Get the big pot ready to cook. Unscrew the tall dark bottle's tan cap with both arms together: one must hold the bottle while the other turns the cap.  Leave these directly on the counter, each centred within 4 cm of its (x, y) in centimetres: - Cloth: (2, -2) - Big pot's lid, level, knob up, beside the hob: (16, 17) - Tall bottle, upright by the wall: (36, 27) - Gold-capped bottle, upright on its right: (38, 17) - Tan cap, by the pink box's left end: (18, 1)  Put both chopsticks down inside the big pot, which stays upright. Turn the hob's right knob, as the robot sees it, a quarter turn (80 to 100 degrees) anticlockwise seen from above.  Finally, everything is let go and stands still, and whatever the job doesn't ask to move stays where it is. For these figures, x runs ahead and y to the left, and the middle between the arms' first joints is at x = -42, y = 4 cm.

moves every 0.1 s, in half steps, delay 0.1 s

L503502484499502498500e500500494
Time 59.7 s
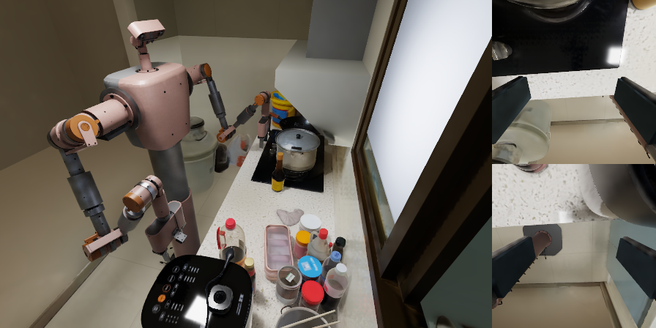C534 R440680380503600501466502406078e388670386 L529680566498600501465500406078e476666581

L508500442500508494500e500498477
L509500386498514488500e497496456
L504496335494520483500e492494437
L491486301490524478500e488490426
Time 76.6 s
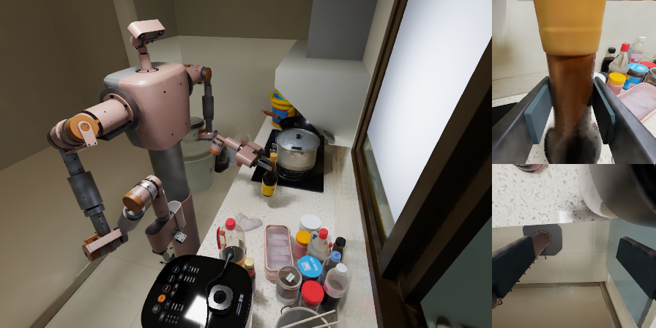C534 R440680380503600501466502406078e388670386 L532658475580524446444503418033e451675587

L497496492
hold
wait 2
L493504486500506500490e506500504
L473510450499522498490e515498507
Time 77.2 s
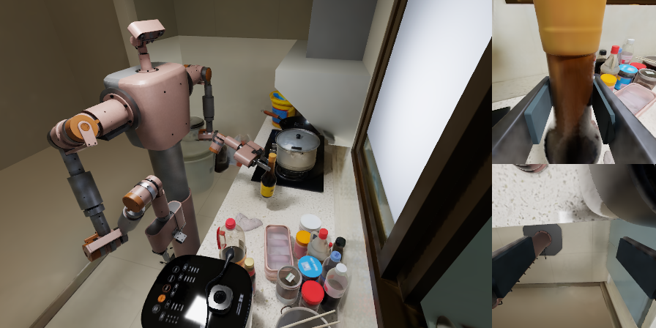C534 R440680380503600501466502406078e388670386 L531658471578524442440503420033e454675587

L449518412499540496490e529494509
L424524390497552497490e539492509
L409528391497556499490e546490509
L404526405496554499490e546488511
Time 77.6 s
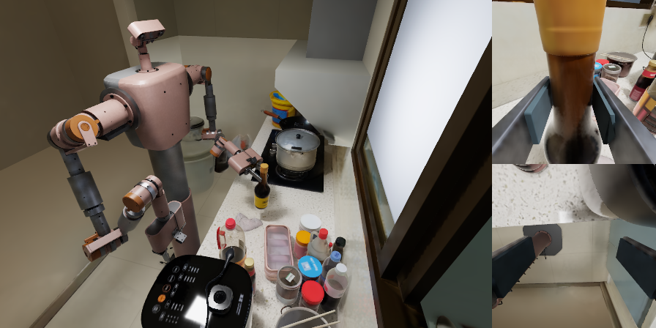C534 R440680380503600501466502406078e388670386 L517662452555522420417503444033e460674589

L412522428492548501490e545488511
L432516453492538503490e536490510
L461510474494522502490e521492505
L486502492498508501490e509498501
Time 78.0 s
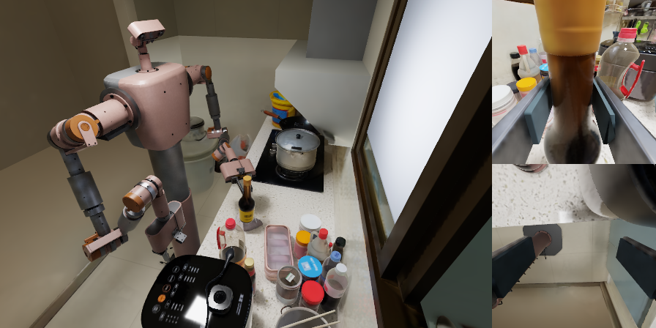C534 R440680380503600501466502406078e388670386 L502666441531517406405499469033e466672590

L497502499
hold
hold
hold
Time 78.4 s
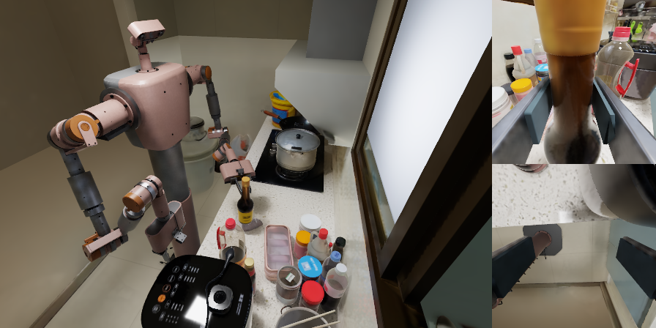C534 R440680380503600501466502406078e388670386 L502666441530518406405500469033e467672590

hold
R509488512498498494476
R516476522495498487476
R526462535492498479493
R531454544491496476500
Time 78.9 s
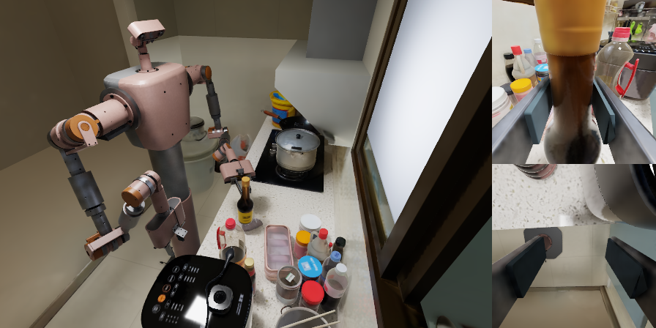C534 R442676384511599498468501405057e390670388 L502666440530518406405500469033e467672590

R527458539491496480500e525496504
R522468530492496484500e519494495
R512484515497496491500
R504494505
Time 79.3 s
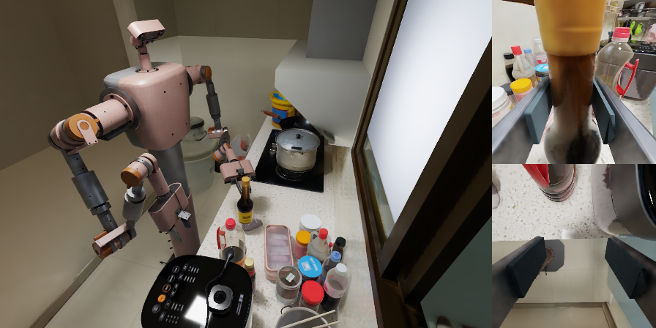C534 R447669390522597493470500405056e394670389 L502666440530518406405500469033e467672590

hold
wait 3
R511498507e511498500
R539492526507498502500e538490505
R574482552515496501500e571480514
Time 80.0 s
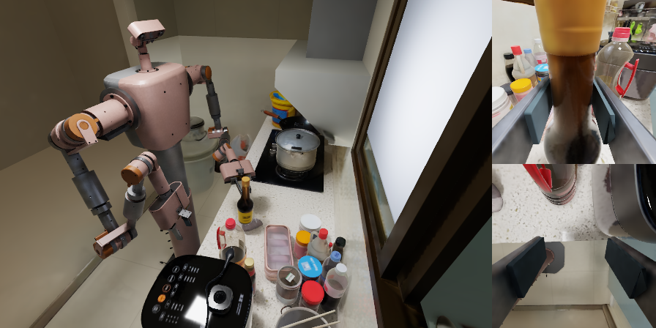C534 R452668393522597497470504405056e402667391 L502666440530518406405500469033e467672590

R602470576520496501500e599466521
R616456596520494503500e617450528
R619442610517492505500e627436533
R613432616514492508500e628422534
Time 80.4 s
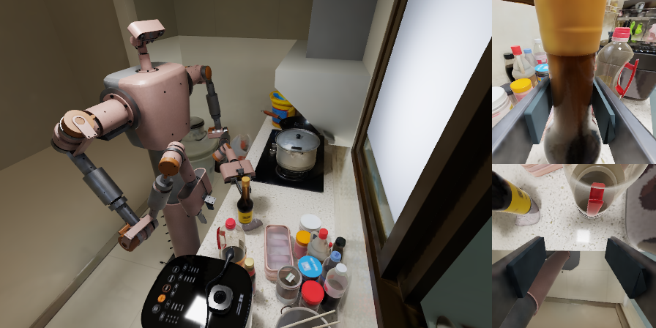C534 R473660411520598510471515406056e420659395 L502666440530518406405500469033e467672590

R597428614508492510500e618412538
R576430604502492510500e603412537
R558440588496496508500e581420534
R541454566494498506500e559434527
